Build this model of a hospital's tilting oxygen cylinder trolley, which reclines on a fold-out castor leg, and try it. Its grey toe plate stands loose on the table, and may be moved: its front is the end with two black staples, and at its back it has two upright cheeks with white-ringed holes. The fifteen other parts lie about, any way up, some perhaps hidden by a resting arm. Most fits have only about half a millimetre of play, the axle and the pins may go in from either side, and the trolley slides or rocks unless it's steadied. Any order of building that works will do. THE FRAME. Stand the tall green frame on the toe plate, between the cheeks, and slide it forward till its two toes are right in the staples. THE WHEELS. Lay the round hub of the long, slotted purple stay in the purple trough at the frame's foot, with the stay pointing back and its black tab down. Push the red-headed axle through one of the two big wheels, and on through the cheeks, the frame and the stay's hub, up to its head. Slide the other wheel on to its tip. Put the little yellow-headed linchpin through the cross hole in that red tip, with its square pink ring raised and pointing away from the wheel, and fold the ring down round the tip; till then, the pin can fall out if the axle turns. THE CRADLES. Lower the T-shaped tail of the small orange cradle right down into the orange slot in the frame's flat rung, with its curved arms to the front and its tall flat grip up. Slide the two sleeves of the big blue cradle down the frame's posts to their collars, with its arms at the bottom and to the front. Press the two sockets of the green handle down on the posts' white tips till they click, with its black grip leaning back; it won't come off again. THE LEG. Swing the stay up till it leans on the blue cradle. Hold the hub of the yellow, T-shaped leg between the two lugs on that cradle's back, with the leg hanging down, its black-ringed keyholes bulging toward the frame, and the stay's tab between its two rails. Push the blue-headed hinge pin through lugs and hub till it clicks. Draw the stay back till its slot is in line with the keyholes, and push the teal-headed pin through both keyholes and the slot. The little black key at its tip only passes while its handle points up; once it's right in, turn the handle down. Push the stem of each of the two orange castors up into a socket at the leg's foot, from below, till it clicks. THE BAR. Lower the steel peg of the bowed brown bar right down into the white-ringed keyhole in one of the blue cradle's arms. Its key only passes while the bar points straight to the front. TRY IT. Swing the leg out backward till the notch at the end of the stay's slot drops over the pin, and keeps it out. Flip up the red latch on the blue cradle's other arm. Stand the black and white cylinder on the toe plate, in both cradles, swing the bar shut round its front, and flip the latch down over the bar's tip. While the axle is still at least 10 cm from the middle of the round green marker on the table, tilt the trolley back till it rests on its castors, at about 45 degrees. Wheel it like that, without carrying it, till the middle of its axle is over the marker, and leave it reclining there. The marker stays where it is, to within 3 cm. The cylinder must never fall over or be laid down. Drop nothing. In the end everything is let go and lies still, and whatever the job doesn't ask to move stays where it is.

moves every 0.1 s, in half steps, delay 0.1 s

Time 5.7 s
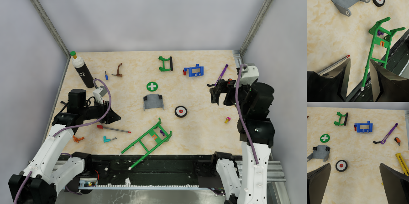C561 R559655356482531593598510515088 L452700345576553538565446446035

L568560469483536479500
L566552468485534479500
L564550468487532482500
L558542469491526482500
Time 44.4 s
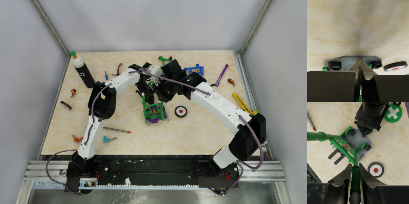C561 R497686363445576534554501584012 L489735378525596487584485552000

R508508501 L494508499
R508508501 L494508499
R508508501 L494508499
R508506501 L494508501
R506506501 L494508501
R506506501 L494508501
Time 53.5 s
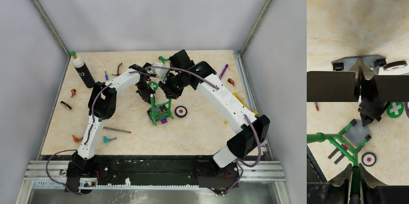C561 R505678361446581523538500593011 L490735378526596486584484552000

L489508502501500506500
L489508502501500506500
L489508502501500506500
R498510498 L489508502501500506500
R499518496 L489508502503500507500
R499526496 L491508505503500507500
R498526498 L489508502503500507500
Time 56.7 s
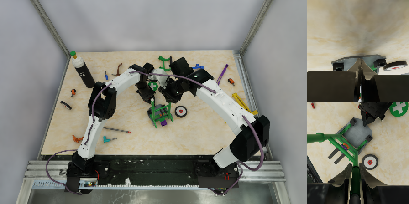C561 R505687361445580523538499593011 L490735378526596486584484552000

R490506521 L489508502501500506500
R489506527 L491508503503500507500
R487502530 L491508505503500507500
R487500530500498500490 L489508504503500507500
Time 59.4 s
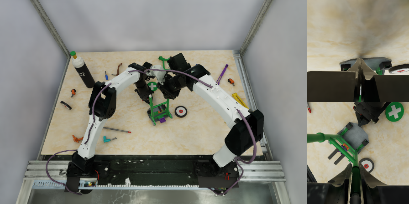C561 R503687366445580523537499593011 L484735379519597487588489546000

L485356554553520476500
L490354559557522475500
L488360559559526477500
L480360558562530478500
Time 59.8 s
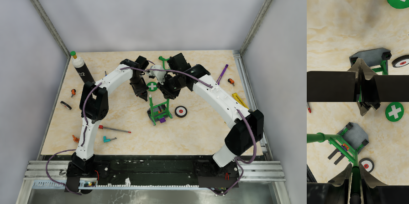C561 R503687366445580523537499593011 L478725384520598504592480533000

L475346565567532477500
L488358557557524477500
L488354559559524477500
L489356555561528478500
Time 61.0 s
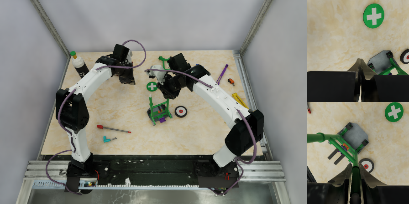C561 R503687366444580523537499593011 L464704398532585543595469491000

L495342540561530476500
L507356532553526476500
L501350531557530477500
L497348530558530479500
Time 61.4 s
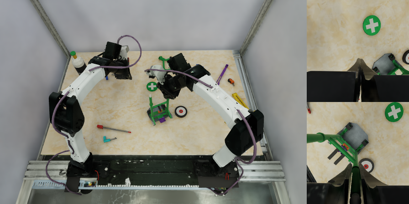C561 R503687366444580523537499593011 L461697403538577552593470477000

L502354525552526478500
L500348524556526479500
R493500503498504500490 L510362516548524480500
R487500508498508500490 L513374508542522481500
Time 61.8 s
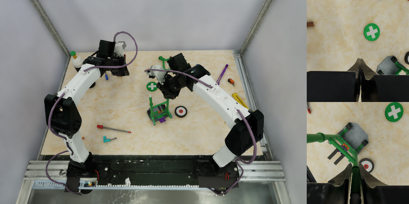C561 R503687366445580523537499593011 L458692406543570558590471468000

R477498518498516500490 L515380505536518482500
R469498529498520500490 L516384501532514481500
R459498538500524500490 L514386500531514483500
R454498545500526502490 L514386500531512483500
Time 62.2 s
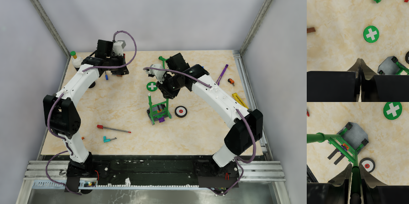C561 R502687367447581526543500590011 L458691407545568558589472465000

R454498547502528502490 L512392500529512483500
R452498547502528502490 L512408500523508486500
R451498549502528502490 L510438500516506490500
R452498547502528502490 L508470501507504495500
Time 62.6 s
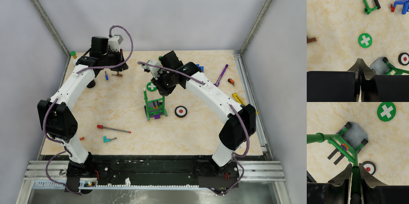C561 R497687372452581532556500583011 L459678407552557564585470457000

R461498538502522502490 L506492503
R464498533502518502490
R467498527502516502490
R467498527502516502490 L498508500
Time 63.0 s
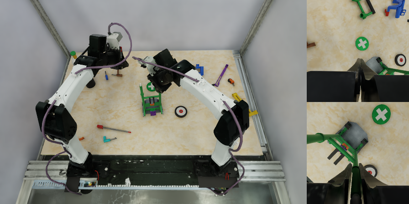C561 R494687376455581537563500578011 L460676407553555564584470456000

R467500525502514502490 L498512500
R468500523502512502490 L498514500
R467500525502512502490 L498514500
R468500523502512502490 L498514500
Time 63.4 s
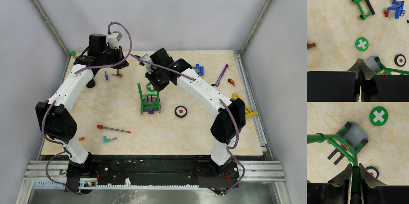C561 R492687378458581540568500573011 L460676407553555564584470455000

R472500520502508502490 L498512500
R478500512 L498512500
R482500511 L498512500
R482500509 L498510500
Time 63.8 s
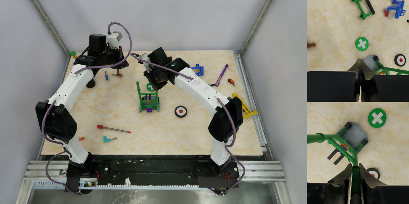C561 R490687379459581541571500571011 L460676407553555564584470456000

R482500509 L498508500
R483500507 L500504500
R487500506
R491500503
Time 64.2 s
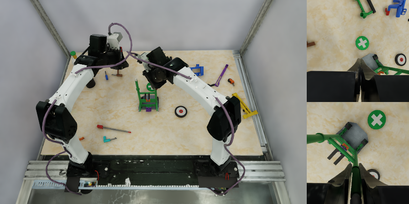C561 R489687381459581542571499570011 L460677407553556564585470456000

R494500501
R496500499
R496500499
R496500499
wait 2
R500500500
R502500500500500500522
R502500500500500500522
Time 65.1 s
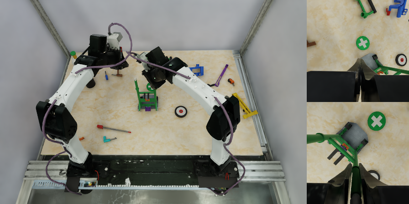C561 R488687381459581543571499570012 L460677407552556564585470456000

R502500500500500500520
R505502495
R507504493
R507504493
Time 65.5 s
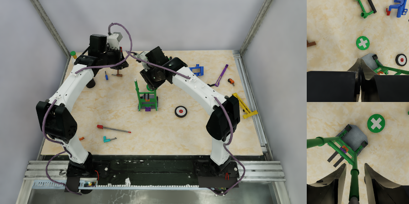C561 R488687382458580544571499570032 L460677407552556564585470456000

R507504493
R511492494
R515482494498504498500
R522466489498506500500
R525448486500508502500
R540440468500514500505
R555434450501518496505
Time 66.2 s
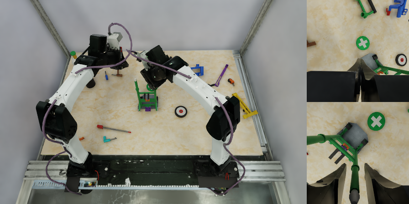C561 R489684380459581543572500569033 L460677407552556564585470456000

R553440452503516496500
R567450477509524495500
R580468507513532492500
R582490520512534490500
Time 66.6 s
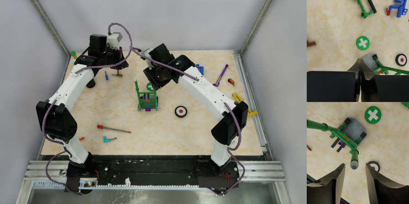C561 R494677376462580547577499564036 L460677407552556564585470456000

R576508543512536492500
R572512565514538498500
R567510582518538503500
R550500565518528503500
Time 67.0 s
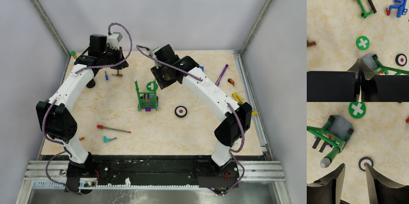C561 R504681382475580554586493551036 L460677407552556564585470456000

R548500567517528505500
R549508569518528503500
R558520577518532503500
R550516563514526502500
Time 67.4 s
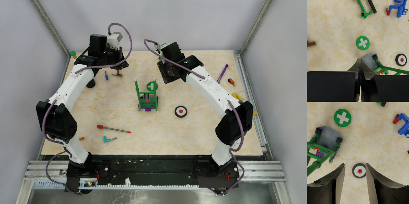C561 R510682391479576562591492540036 L460677407552556564585470456000

R556518566514528502500
R556522566514528502500
R565532574514532500500
R551528557510526500500
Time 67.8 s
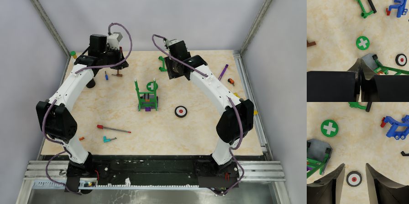C561 R517685399485572568596492529036 L460677407552556564585470456000

R561528559512528500500
R567526558514528500500
R579528564516532501500
R562522551514526500500
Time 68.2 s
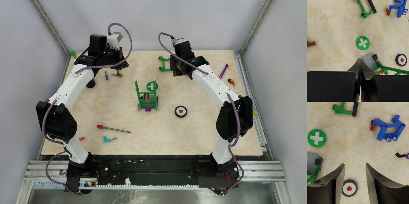C561 R525689406493569572598492517036 L460677407552556564585470456000

R569522550514528500500
R573522549514528500500
R583526552516532501500
R568522542512526500500
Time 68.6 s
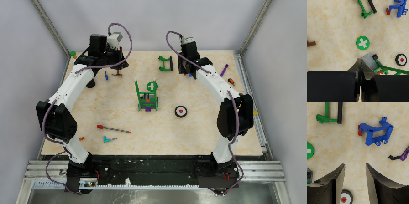C561 R534692413500566576600493506036 L460677407552556564585470456000

R576526541512528498500
R579524539514528498500
R590528543516532501500
R570524532512526500500
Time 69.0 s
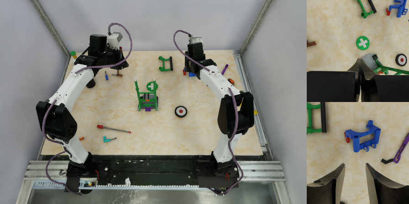C561 R543696418509562578600493494036 L460677407552556564585470456000

R582524532512528500500
R582524532514528500500
R592530534516530501500
R573526526512524500500
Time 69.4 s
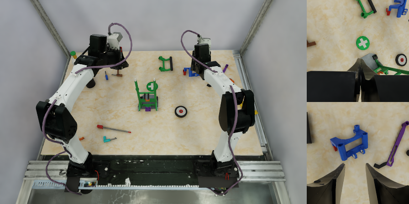C561 R554700422517559579598495483036 L460677407552556564585470456000

R581530524512524500500
R584526522514524500500
R593530524516528501500
R574526518514522500500
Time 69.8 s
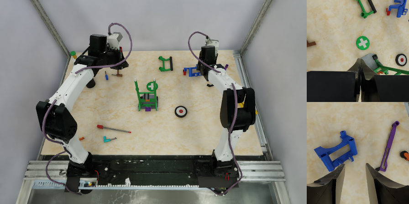C561 R564704425524555580596497474036 L460677407552556564585470456000

R581526515514524500500
R583524512516526501500
R595526514518528501500
R575524511512522500500
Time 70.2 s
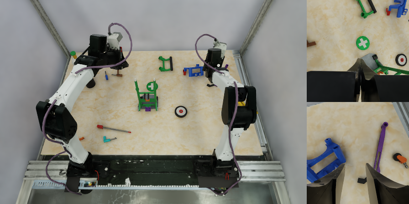C561 R573708427530552580594499466036 L460677407552556564585470456000

R576526507512522500500
R566524505512520500500
R562524502512520500500
R559526502510518500500
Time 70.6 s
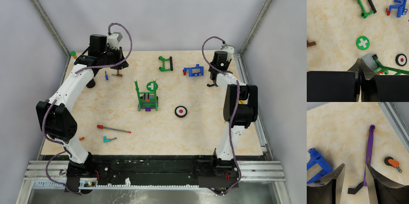C561 R582712428536549579591502458036 L460677407552556564585470456000

R547520500508516499500
R545516499507514497500
R537514498507512497500
R535516498505512497500
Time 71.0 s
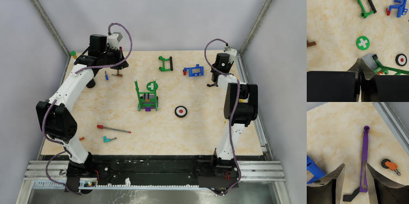C561 R587715428539548579589503454036 L460677407552556564585470456000

R535520496504512499500
R537522494502512498500
R537520494504512499500
R536520494502512498500
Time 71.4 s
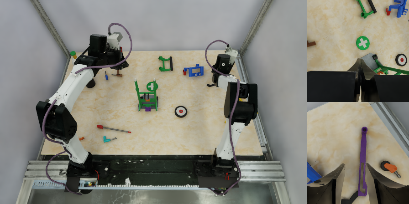C561 R589718429541547579588504452036 L460677407552556564585470456000

R529514495502510498500
R523510494502508498500
R521506493503508496500
R521504493503508496500
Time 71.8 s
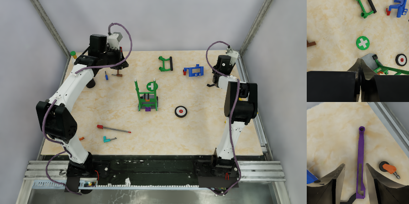C561 R590719429541546578587504451036 L460677407552556564585470456000

R521506493502508498500
R522506491500508498500
R519506493500506498500
R513506494
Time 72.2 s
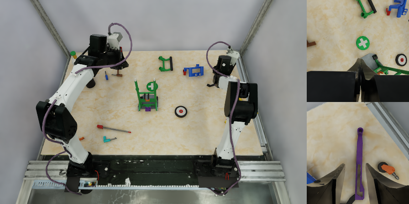C561 R591719429543545578586504450036 L460677407552556564585470456000

R507504497
hold
hold
hold
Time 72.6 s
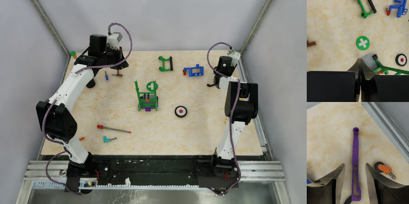C561 R593719428545545577586504448036 L460677407552556564585470456000

hold
R501516506
R504534513500502500500
R507546517
R509546520
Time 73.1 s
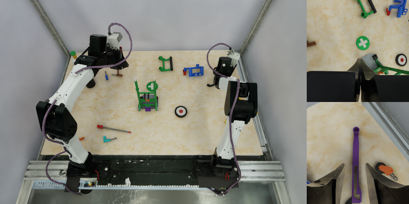C561 R593723429545546577586503448036 L460677407552556564585470456000

R509526522504502503500
R510504526508502501500
R510490528510502502500
R507486530512500500500
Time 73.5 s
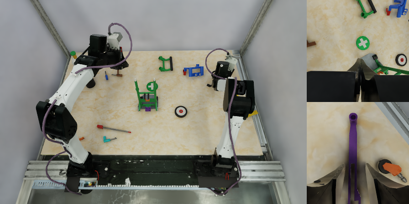C561 R594732429545549575585502447036 L460677407552556564585470456000

R506486527510500500500
R506490525508500499500
R506494525508500501500
R504498523
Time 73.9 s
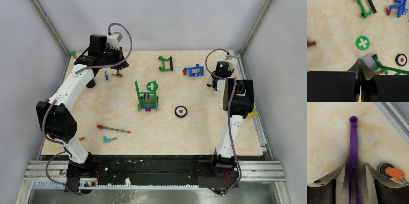C561 R595733431546547576585503447036 L460677407552556564585470456000

R503498517
R502498512
R501498508
R501498508
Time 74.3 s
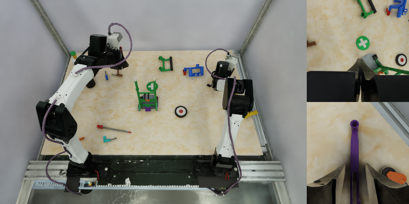C561 R595733432546545577585504447036 L460677407552556564585470456000

R501500508
R501498508
R501498508
R497500506
R495500503
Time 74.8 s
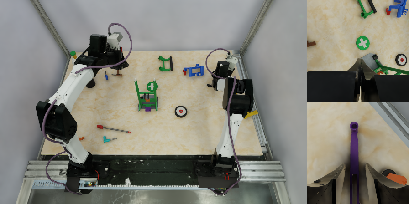C561 R596733433546545577584505447036 L460677407552556564585470456000

R496500501
hold
hold
R498500500498498500469
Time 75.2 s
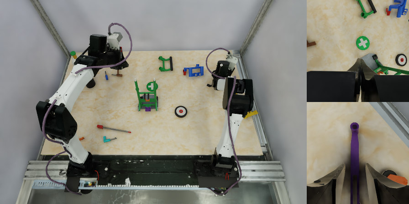C561 R595733433546545577584505447036 L460677407552556564585470456000

R498500498498498500469
R498498500500500500479
R500498498500500498492
R500498498500500498492
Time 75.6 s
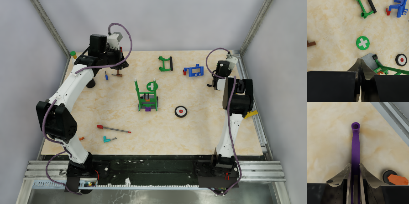C561 R595733433545545577585505447014 L460677407552556564585470456000

R500500498500500500492
R500486498
R500474500
R498460500
R498448500
R498436498
R498424498
R499426504508502499490
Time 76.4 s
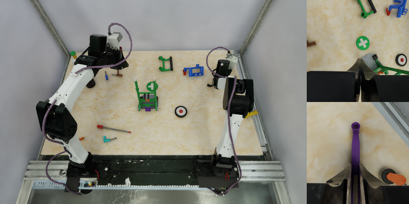C561 R595732432545549575585503447014 L460677407552556564585470456000

R501430508511502498490
R504436513512502498490
R504442511512502498490
R506442511512502498490
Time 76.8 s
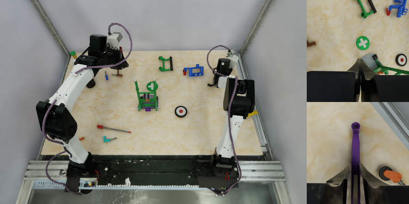C561 R595731431545550574585503447014 L460677407552556564585470456000

R504440513514502498490
R504444513514502498490
R504454511511502498490
R505476507506502499490
